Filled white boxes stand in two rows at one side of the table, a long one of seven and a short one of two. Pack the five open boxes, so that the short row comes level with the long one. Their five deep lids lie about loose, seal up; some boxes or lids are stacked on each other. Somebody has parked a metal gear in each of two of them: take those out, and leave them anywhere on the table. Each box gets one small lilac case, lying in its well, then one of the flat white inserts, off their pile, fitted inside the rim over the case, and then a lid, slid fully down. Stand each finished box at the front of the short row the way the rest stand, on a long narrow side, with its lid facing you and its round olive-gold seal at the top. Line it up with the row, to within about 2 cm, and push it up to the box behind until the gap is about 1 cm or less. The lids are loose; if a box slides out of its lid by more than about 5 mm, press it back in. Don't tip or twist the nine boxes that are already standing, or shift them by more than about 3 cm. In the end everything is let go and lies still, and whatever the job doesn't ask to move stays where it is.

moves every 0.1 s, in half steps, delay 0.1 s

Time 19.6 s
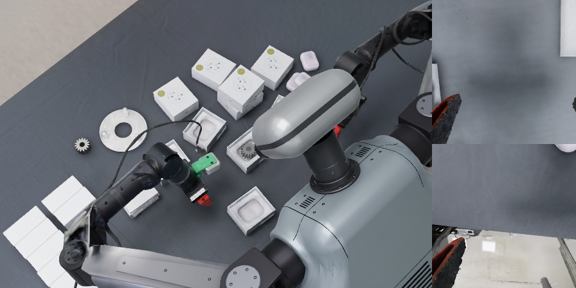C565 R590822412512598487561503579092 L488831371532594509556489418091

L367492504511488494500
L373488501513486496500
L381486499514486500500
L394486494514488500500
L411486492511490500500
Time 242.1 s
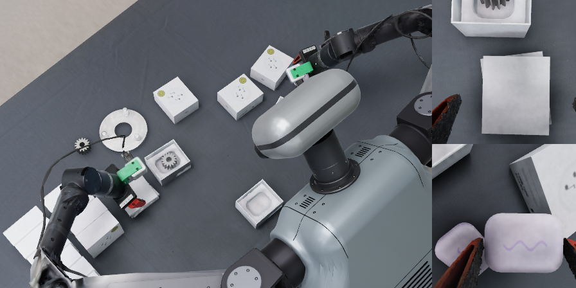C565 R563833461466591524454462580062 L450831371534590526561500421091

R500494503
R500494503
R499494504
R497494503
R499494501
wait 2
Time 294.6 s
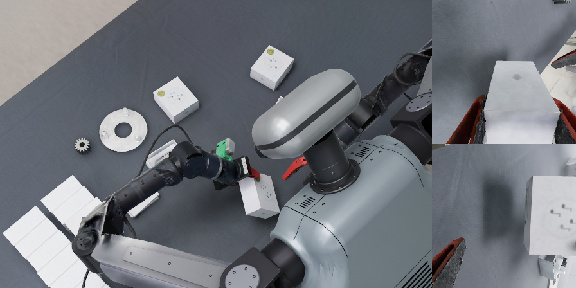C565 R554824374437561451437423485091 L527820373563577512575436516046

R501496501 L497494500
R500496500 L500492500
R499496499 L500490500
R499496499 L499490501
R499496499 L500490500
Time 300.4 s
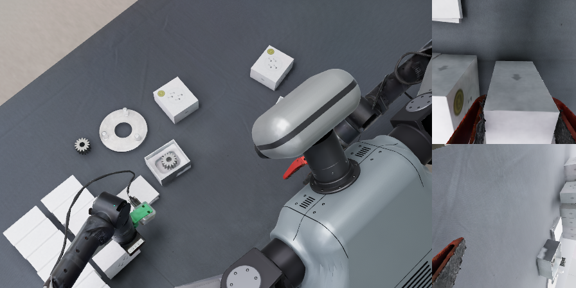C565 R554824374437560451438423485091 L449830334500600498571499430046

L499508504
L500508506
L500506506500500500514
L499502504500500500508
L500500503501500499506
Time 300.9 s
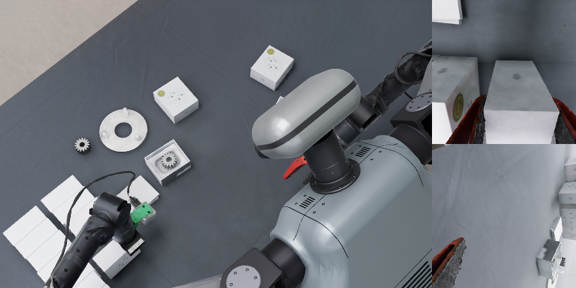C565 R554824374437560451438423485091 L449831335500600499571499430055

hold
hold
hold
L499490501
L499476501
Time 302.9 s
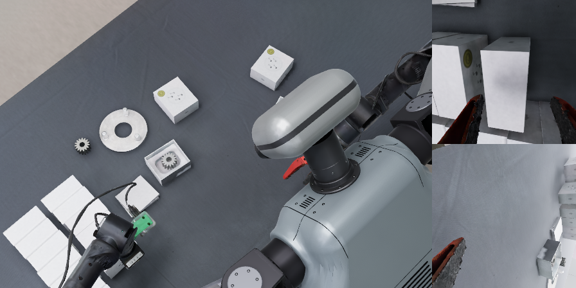C565 R554824374437560451438423485091 L448819327486598515569520431054

L499498470508498509500
L509502475503498503460
L519506479500500500460
L524510479500500500460
L523510478500500500479
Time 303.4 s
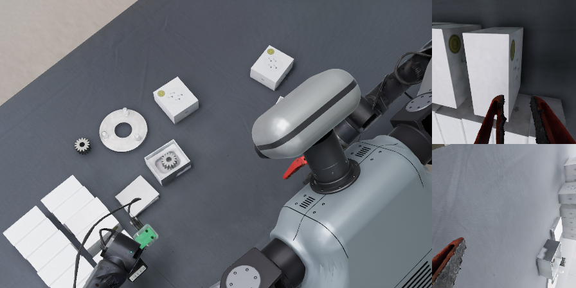C565 R554824374437560451438423485091 L450820321482597518569526432005

L516506482
L507512490
L504522496
L506530497
L503528497
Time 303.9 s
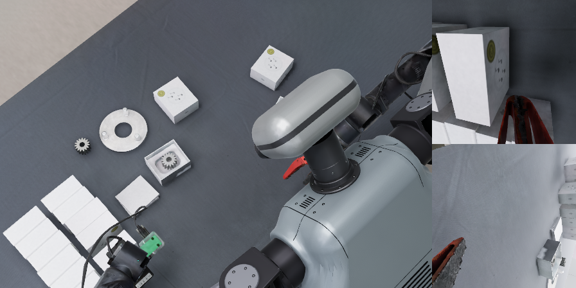C565 R554824374437560451438423485091 L452824318482597518568525432000

L501528501
L499528504
L498530507
L498530507
L500530506
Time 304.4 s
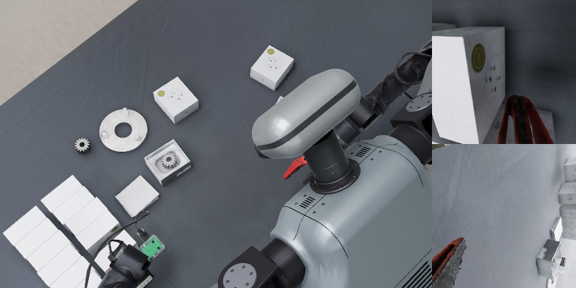C565 R554824374437560451438423485091 L451831319482597518568525432000

L499530504
L499528504
L497528506
L497530508
L497530508
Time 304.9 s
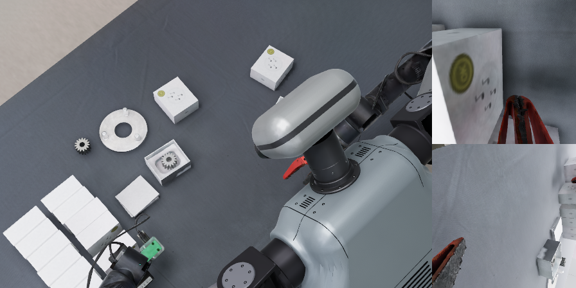C565 R554824374437560451438423485091 L450838320482597518569525432000

L497530508
L498520507
L493510513
L486502520
L481500524
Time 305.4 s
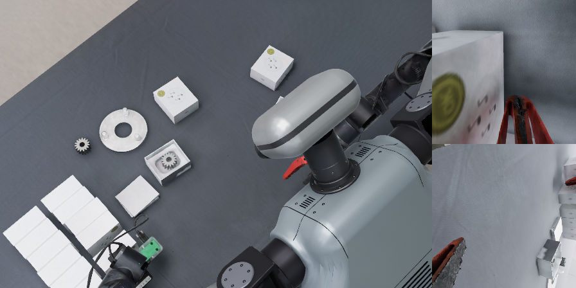C565 R554824374437560451438423485091 L448842322482597518569525432000

L481500524
L481500524
L481500524
L488498520
L497498511
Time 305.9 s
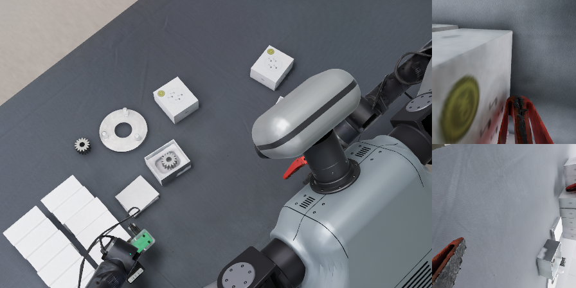C565 R554824374437560451438423485091 L443842326482597518569525432000

L500500506
L499500504
L506494497
L514488489
L521484482
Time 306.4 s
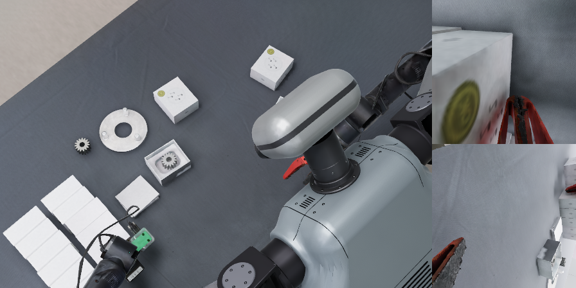C565 R554824374437560451438423485091 L445842326483597518569525432000

L513490482
L506484489
L504474493
L503468494
L503468494
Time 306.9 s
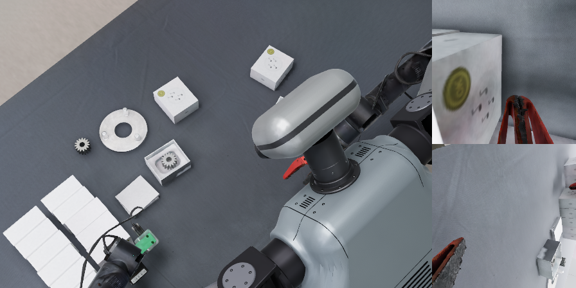C565 R554824374437560451438423485091 L447837324482597519568526432000

L504468493
L503468494
L503468494
L503480494
L501478496
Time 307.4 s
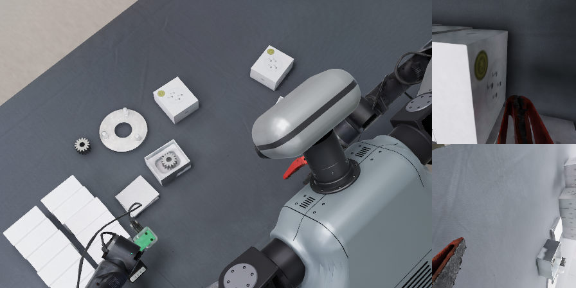C565 R554824374437560451438423485091 L447830324482597519569526432000

L501474496
L499468499
L500468497
L500468500
L501468499
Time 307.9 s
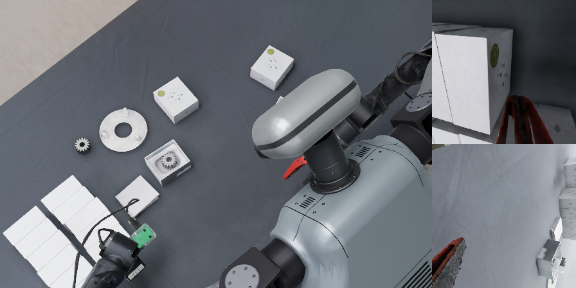C565 R554824374437560451438423485091 L447823324482597519569526432000

L501468499
L500476497
L494480503500500500540
L489480508500500500540
L484478513500500500540
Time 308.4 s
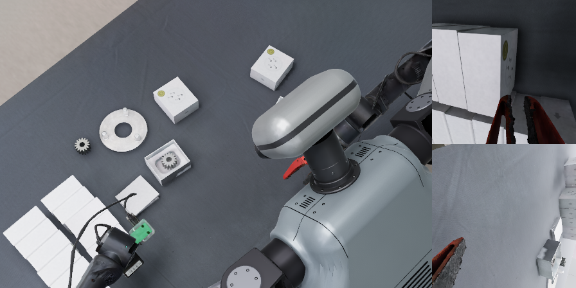C565 R554824374437560451438423485091 L446817325483597519569526432030

L483480514500498500540
L484480515500500500540
L486482517497500500534
L491490508497500500517
L500496506500502500506
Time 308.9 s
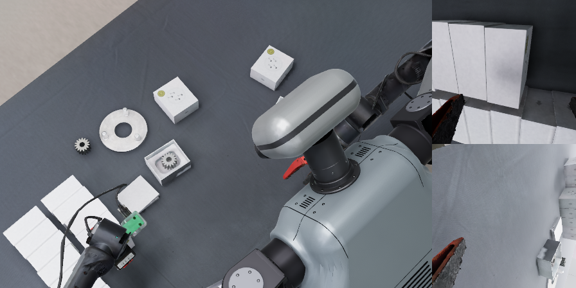C565 R554824374437560451438423485091 L442813328482597518569526432091

hold
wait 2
L501502504501498499500
L500504517501492496500
L500510537503486494500
L503516561503482492500
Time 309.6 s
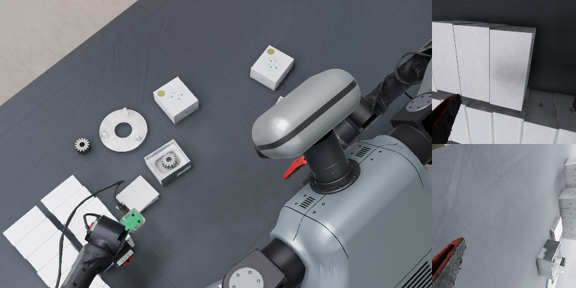C565 R554824374437560451438423485091 L441814331483597518573525436091

L507520579504478490500
L514522595504472487500
L524526605504470487500
L534528615504468484500
L545528621504466484500
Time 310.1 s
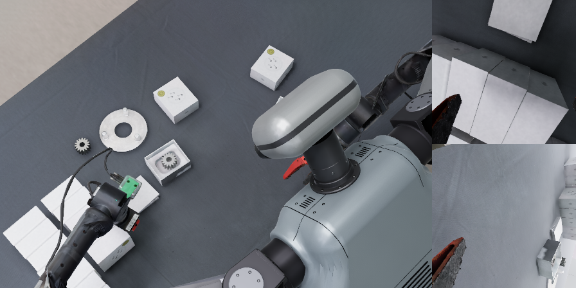C565 R554824374437560451438423485091 L444819353488597519590519461091

L556526624504466484500
L568526621502468484500
L575524617502468484500
L578520608500470486500
L579516596500472486500
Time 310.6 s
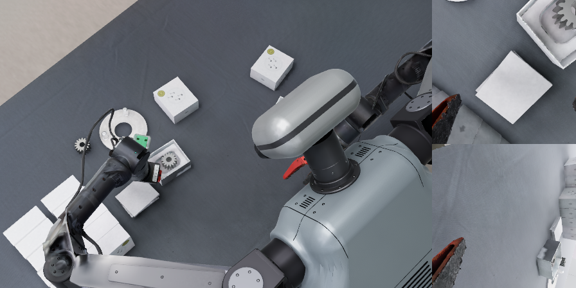C565 R554824374437560451438423485091 L457824381494598519600507494091

L574514582500476489500
L566512564499482490500
L553510546499486493500
L535506527499490496500
L515504510
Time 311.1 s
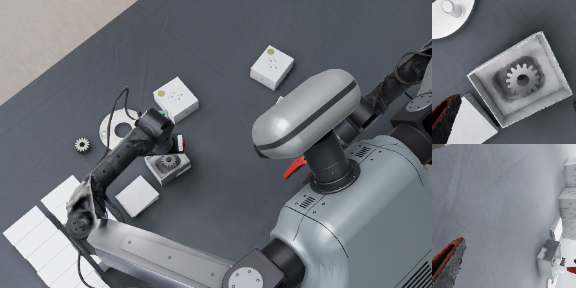C565 R554824374437560451438423485091 L471826395498598519599499511091

L504502501
L500502497
L500502497
L499504496
L497502497
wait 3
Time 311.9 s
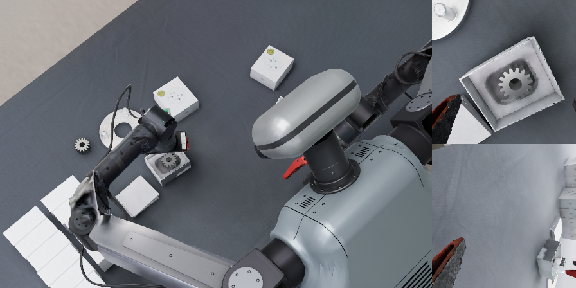C565 R554824374437560451438423485091 L471826395498598518599499511091

hold
L501506499500500500464
L501510499500500500464
L500514500500500500477
L497510503500500500495
L497508503
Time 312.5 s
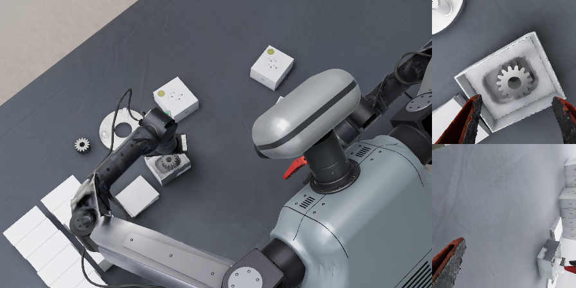C565 R554824374437560451438423485091 L471829394499599517599499513056

L499508504
L500508503
L501506504
L500504506
L501504507
